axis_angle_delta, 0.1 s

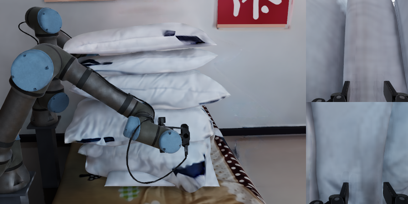R 619 -264 332, 0 94 -35, 2 -35 -94, 53. L 483 234 334, 44 -84 -31, 1 -34 94, 52. Camera 487 -1535 950, 7 93 -35, 100 -8 0

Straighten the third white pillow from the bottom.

right position: 0.0 0.0 -0.9; rotation: 0.45 0.88 -0.16 0.1; gripper: 5.3
left position: -0.1 0.0 -0.6; rotation: -0.85 0.10 0.51 0.2; gripper: 5.2
